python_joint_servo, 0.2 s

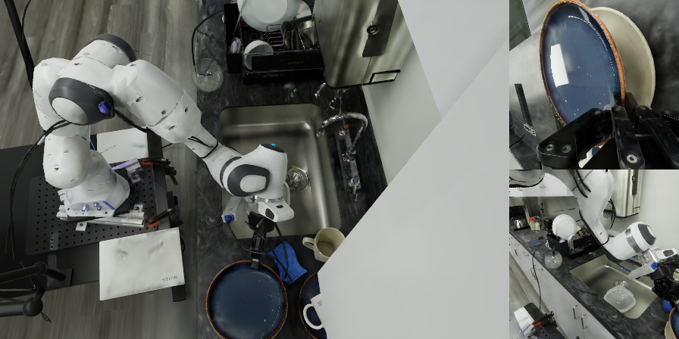R joints -1 20 -25 -122 -52 129 34, 450 -378 97, -27 -67 -69, 26 64 -72, 9. Camera 394 -605 1152, 10 44 -89, 98 -20 1
arm.servo_j([-0.021, 0.345, -0.444, -2.127, -0.905, 2.258, 0.591])
arm.gripper.move(0.009)

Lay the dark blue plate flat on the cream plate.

arm.servo_j([-0.022, 0.374, -0.444, -2.115, -0.904, 2.270, 0.605])
arm.gripper.move(0.000)
